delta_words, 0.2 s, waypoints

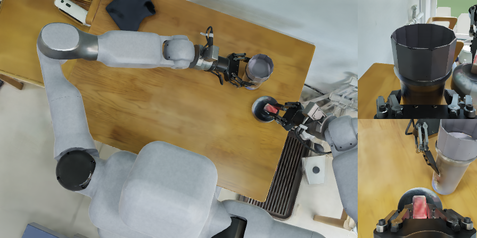R 296 1321 234, -51 78 36, 58 0 82, 22. L 256 1339 354, 87 47 -12, -13 0 -99, 69. Camera 2171, 0 99 15, 100 0 0

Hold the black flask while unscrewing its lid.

R down 25 near 2 cw 1 close 22 L right 0 tipaway 0 close 41
